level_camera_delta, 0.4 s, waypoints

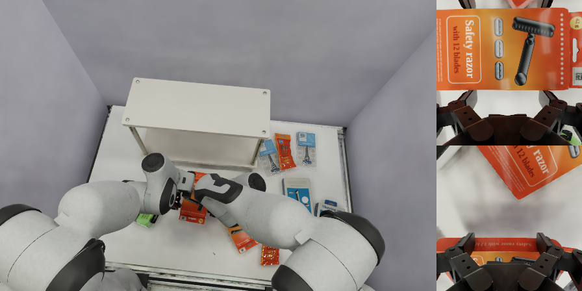R -4 1094 284, -42 90 9, -16 2 -99, 85. L -121 1086 302, 17 99 -2, -17 1 -99, 85. Camera 1177, 2 90 43, 100 -2 0

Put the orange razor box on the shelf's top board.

R467390502499496506500 L513403493498501499500
